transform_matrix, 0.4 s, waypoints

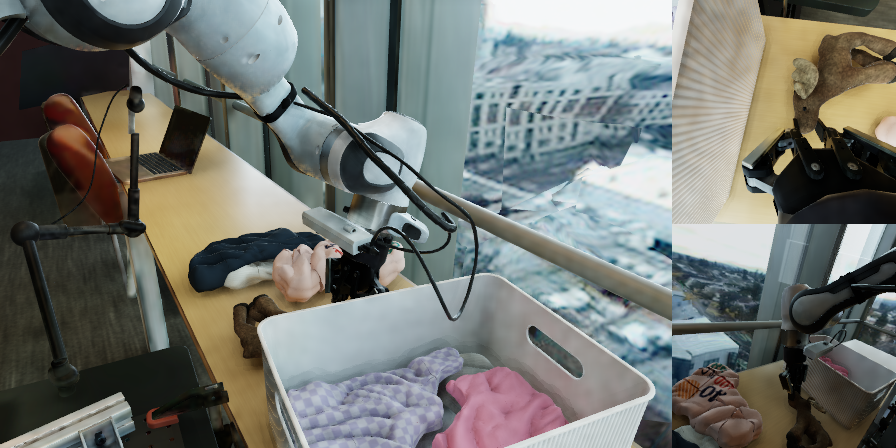R 574 224 54, -32 -5 -95, -24 97 3, 32. Camera 295 -420 527, 35 85 -39, 92 -38 0
matrix: -0.917 -0.236 -0.322 0.574 -0.233 0.971 -0.050 0.224 0.325 0.029 -0.945 0.054; gripper: 0.032

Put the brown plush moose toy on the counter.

matrix: -0.925 -0.225 -0.305 0.578 -0.225 0.974 -0.037 0.222 0.305 0.035 -0.952 0.036; gripper: 0.065
